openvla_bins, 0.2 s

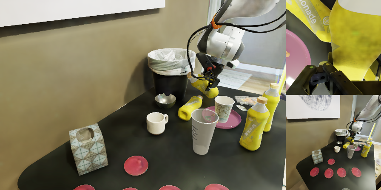R 350 -49 1015, -17 73 66, -9 -68 73, 61. Camera 564, -5 -89 -46

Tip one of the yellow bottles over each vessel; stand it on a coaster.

129 127 128 129 129 128 62
